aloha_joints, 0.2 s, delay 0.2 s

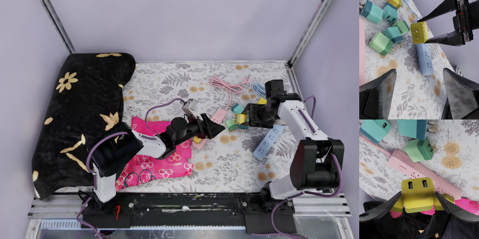R joints -1 86 63 -50 -9 93, 322 -245 125, 30 15 -94, -95 6 -29, 41. L joints -52 109 46 57 5 -50, 279 -119 141, 53 -84 -10, -51 -42 75, 69. Camera -178 19 964, 51 1 -86, 0 -100 -1
[-0.907, 1.894, 0.801, 0.988, 0.095, -0.873, 0.79, -0.012, 1.502, 1.094, -0.868, -0.157, 1.624, 0.48]

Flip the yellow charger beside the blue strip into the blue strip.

[-0.910, 1.903, 0.816, 1.033, 0.074, -0.848, 0.80, 0.210, 1.255, 0.918, -0.704, -0.174, 1.745, 0.31]
